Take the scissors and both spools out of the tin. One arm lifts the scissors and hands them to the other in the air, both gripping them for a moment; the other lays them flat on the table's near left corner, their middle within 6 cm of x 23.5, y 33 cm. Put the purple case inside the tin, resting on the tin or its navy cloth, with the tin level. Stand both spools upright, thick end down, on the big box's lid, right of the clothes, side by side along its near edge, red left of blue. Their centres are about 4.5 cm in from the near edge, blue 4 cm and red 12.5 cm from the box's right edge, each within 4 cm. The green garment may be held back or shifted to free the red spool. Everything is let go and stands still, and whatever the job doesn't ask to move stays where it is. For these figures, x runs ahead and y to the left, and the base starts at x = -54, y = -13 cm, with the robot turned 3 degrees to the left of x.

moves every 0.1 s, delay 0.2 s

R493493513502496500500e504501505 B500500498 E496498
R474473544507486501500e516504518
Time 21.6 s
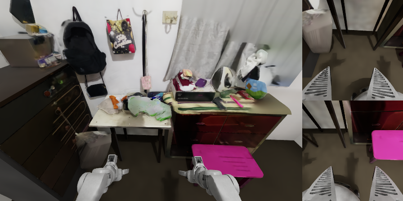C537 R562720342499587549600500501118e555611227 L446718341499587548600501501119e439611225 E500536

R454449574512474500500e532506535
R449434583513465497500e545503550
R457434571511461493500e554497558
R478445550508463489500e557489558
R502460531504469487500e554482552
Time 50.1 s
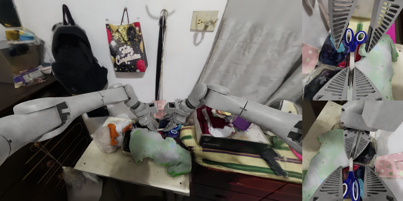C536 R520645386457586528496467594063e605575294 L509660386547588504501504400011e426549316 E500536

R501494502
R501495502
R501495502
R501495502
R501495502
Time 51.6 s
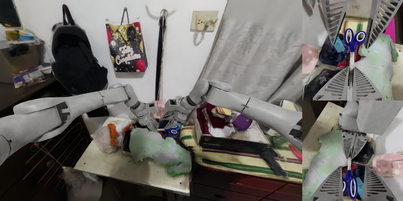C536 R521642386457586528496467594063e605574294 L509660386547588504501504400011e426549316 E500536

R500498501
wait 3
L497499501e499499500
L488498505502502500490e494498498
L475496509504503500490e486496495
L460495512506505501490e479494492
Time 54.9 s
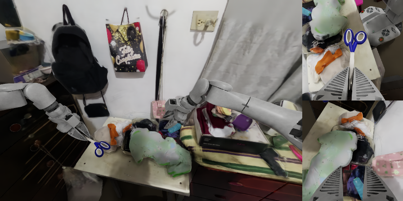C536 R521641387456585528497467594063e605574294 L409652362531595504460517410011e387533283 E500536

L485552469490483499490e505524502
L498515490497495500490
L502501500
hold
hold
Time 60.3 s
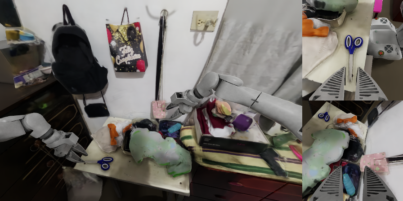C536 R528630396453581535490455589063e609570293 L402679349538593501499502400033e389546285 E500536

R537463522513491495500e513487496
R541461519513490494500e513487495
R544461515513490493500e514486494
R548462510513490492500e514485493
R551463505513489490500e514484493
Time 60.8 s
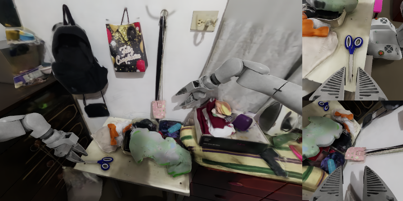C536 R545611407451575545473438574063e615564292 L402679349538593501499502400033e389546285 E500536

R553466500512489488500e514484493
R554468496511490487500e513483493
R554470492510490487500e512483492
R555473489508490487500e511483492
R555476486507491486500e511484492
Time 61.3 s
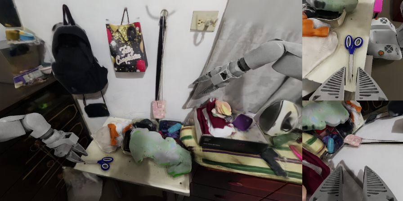C536 R570592408456573552449432552063e622557288 L402679349538593501499502400033e389546285 E500536

R553476484508492486500e510485491
R550480482506492486500e510487490
R548488479504493486500e508487491
R544486481504494488500e507488491
R539489481503495489500e506490492
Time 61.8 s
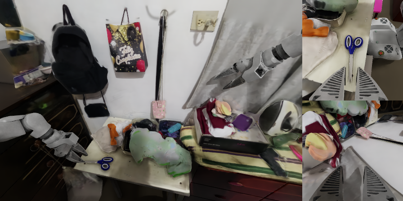C536 R593581401464575555429440535063e627550284 L402679349538593501499502400033e389546285 E500536

R534491483502496490500e505491494
R527495486501497492500e504493495
R521496490501498494500e503495496
R514497494501499496500e502497498
R507500497e501499499
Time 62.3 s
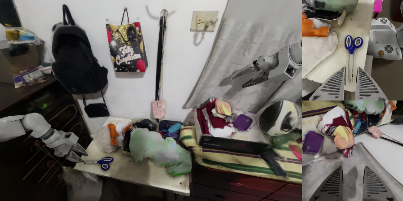C536 R612575392473578556416452525063e630545280 L402679349538593501499502400033e389546285 E500536

R503504498
R502504498
R502503499
R502502500
R502502500
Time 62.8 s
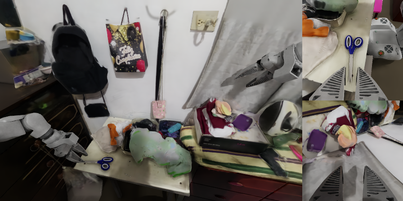C536 R614574391474578557415454525063e630544280 L402679349538593501499502400033e389546285 E500536

hold
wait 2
R507515500497503502500e499503501
R525551497489512506500e498510501
R545594488480522509500e497518499
R559614476477528509500e496522497
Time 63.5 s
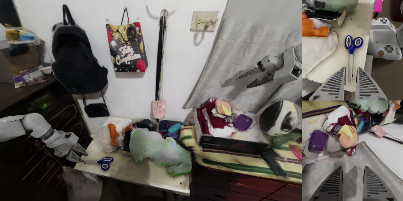C536 R617579391475580555417453530063e630545280 L402679349538593501499502400033e389546285 E500536

R559606467479527506500e497521496
R542574470485519503500e498515496
R518531485493508501500e499507498
R504508497
hold
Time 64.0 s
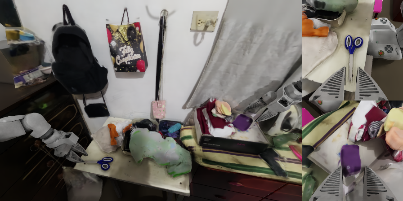C536 R641622379484592536440462571063e628553278 L402679349538592501499502400033e389546285 E500536

hold
R500502498
R500502498
hold
hold
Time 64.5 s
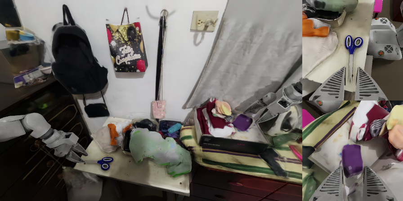C536 R641623379483592535441462572064e628553279 L402679349538592501499502400033e389546285 E500536

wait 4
R500500501500501500530
R500500501500501500530
R499500500501500500515
hold
hold
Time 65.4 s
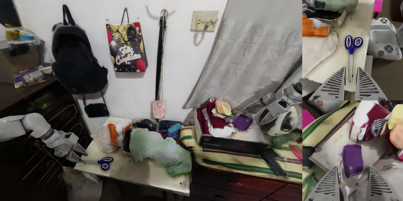C536 R641624379484592535442463572091e628553279 L402679349538592501499502400033e389546285 E500536

R500497503
R500498502
R502504504500501500500
R504509506500502500500
R504509505500502500500
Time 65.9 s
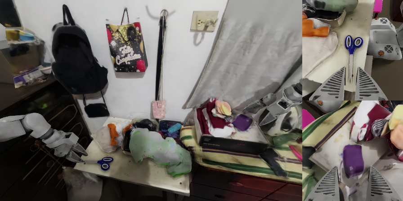C536 R641624379484592535442462572092e629554278 L402679349538592501499502400033e389546285 E500536

R501512504
R500514504
R499514504
R499512503
R498511502
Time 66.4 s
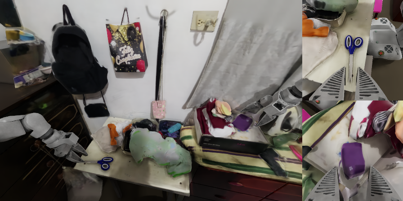C536 R642629382485592536444462573092e627555281 L402679349538592501499502400033e389546285 E500536

R498511502
R499511501
R499509501
R499508501
R499508501
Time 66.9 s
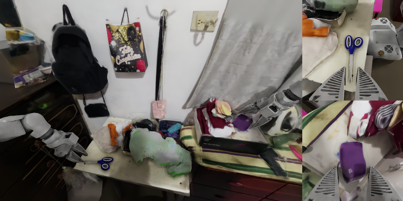C536 R642633383485592536444462573092e625557283 L402679349538592501499502400033e389546285 E500536

R499508500
R499507500
R500505499
R500503499
R500503498
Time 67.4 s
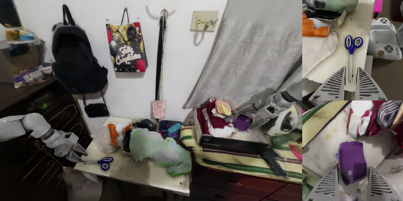C536 R641636384484592536444462573092e624558284 L402679349538592501499502400033e389546285 E500536

R500503498500500499493
R501503498500500499493
R501502498500500500486
R500500500500500500486
R500500500499500500486
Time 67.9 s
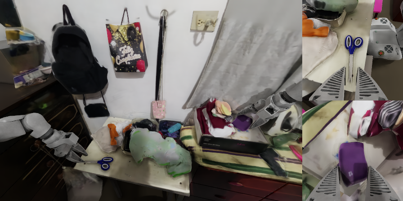C536 R641636384485592536444462573082e624558283 L402679349538592501499502400033e389546285 E500536

R500500500500500500493
R499500500500499500493
R501495499500500500493
R500488500
R500486501
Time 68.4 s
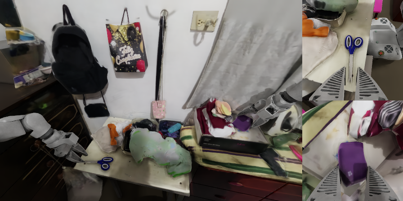C536 R641636384485592536443462573079e624558284 L402679349538592501499502400033e389546285 E500536

R501491502
R500495503
R499497502
R500497502
R500498501
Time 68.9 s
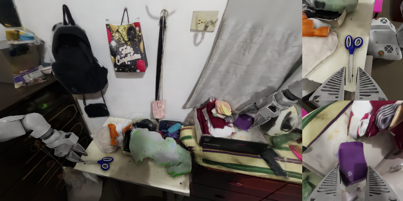C536 R641633384485592535443463573079e625557283 L402679349538592501499502400033e389546285 E500536

hold
hold
hold
R498500506
R496499511
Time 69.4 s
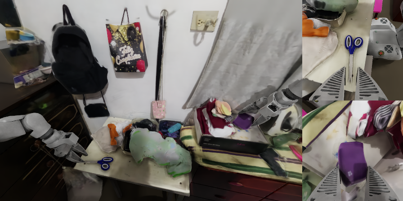C536 R641632384485592536444462573079e624557284 L402679349538592501499502400033e389546285 E500536

R494499513
R493500513
R492500513
R494500509
R497504503
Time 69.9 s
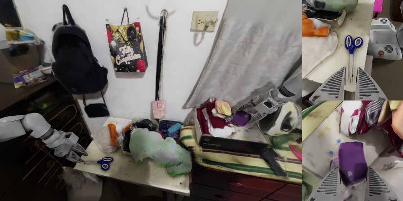C536 R640632389485592536444461574079e621556289 L402679349538592501499502400033e389546285 E500536

R499507500
R499509499
R500510498
R500510497
R499511497
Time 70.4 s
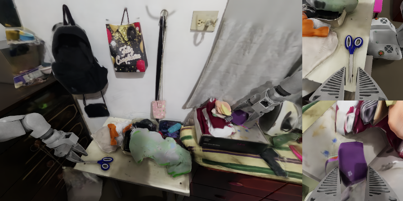C536 R638633392485592537444461573079e619556292 L402679349538592501499502400033e389546285 E500536

R499509497
R500506497
R500505498498499499515
R500504498499499499515
R498501500500499500511e503497498
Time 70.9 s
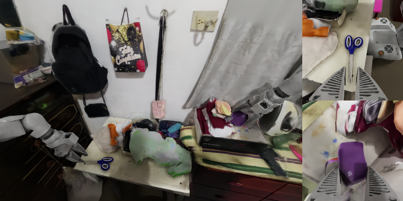C536 R638635392485592536444462574081e619557292 L402679349538592501499502400033e389546285 E500536

R500502499
R502497502
hold
R500502498
R501497496
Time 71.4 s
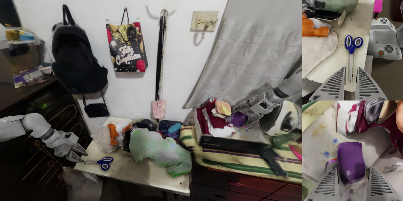C536 R638635392484592536444462573093e619556292 L402679349538592501499502400033e389546285 E500536

R503491495
R504487495
R503486496
R503486496
R503486495
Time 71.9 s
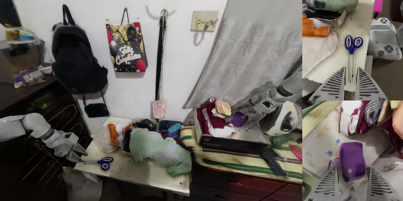C536 R639632390485592535443463573093e621555291 L402679349538592501499502400033e389546285 E500536

R503486495
R503487495
R503486495
R503486496
R502491498
